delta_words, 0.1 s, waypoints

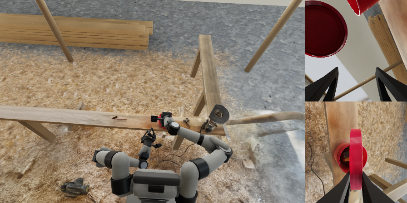R 101 1113 556, -19 84 51, 8 -50 86, 16. L 4 1194 496, 12 17 98, -53 84 -8, 57. Camera 1357, 2 85 53, 100 -2 0

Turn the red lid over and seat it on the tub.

R right 10 down 20 away 1 tipaway 16 ccw 2 tipright 2 close 16 L left 44 up 13 near 17 tipnear 18 ccw 1 tipleft 2 open 33
